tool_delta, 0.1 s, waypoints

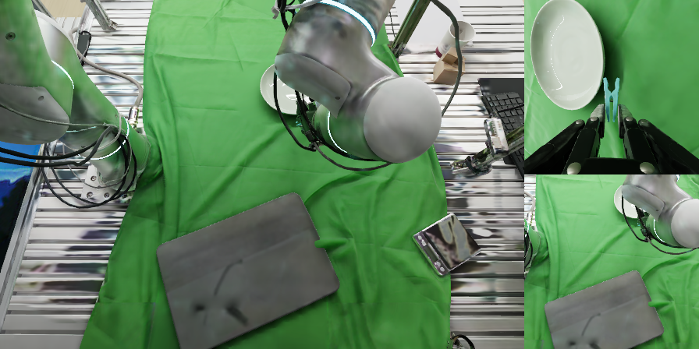R 98 647 402, -14 84 52, 38 53 -76, 12. Camera 726, -1 93 37, 100 1 0

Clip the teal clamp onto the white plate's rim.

R498496500502496508488
